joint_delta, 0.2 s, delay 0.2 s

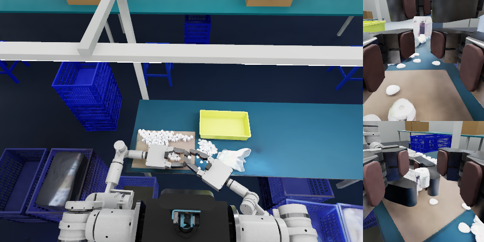R joints 85 -72 47 113 44 -14 145, 458 -2 112, 59 81 -9, 81 -59 -4, 51. L joints -104 -94 92 -73 -86 90 92, 449 -17 69, -4 -100 0, -100 5 -3, 25. Camera -89 2 1332, 55 3 -83, 4 -100 -1

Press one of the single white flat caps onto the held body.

R464613441508332646691538 L501508496498494505501499
